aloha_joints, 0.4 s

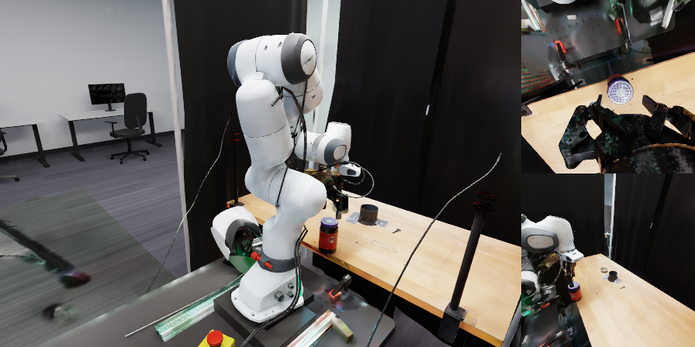R joints 3 -22 12 -167 8 144 21, 324 77 159, -1 0 -100, 24 97 0, 88. Camera -542 -565 696, 60 73 -34, 77 -63 0
[0.058, -0.381, 0.201, -2.907, 0.142, 2.520, 0.361, 1.00]

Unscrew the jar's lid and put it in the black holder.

[0.046, -0.297, 0.208, -2.914, 0.135, 2.612, 0.357, 1.00]
